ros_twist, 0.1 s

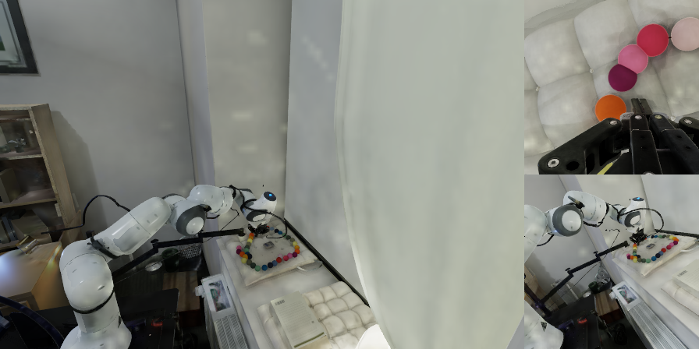R 628 510 67, -12 40 -91, 97 -16 -20, 1. Camera 392 -695 896, 21 92 -34, 98 -22 0

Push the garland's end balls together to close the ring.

twist: {linear: {x: -0.036, y: 0.019, z: -0.003}, angular: {x: 0.02, y: 0.02, z: 0.02}}
gripper: {position: 0.002}
